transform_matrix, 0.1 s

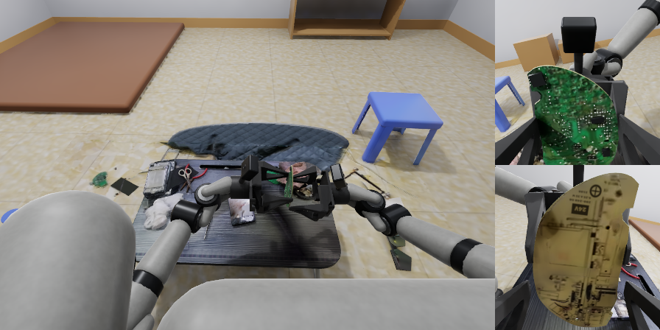R 443 -53 163, 1 100 -1, 98 0 21, 79. L 437 -35 195, 0 -100 0, -98 0 -20, 66. Base. Camera 61 59 656, 70 0 -71, 0 -100 0
right matrix: -0.210 0.978 0.005 0.443 0.008 -0.004 1.000 -0.053 0.978 0.210 -0.007 0.163; gripper: 0.079
left matrix: -0.196 -0.981 0.000 0.437 0.000 0.000 -1.000 -0.035 0.981 -0.196 0.001 0.195; gripper: 0.066
base: 0.000 0.000 0.000

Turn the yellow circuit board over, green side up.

right matrix: -0.206 0.979 -0.002 0.442 0.001 0.002 1.000 -0.053 0.979 0.206 -0.002 0.164; gripper: 0.080
left matrix: -0.197 -0.980 -0.003 0.436 -0.001 0.004 -1.000 -0.034 0.980 -0.197 -0.002 0.195; gripper: 0.056
base: 0.000 0.000 0.001
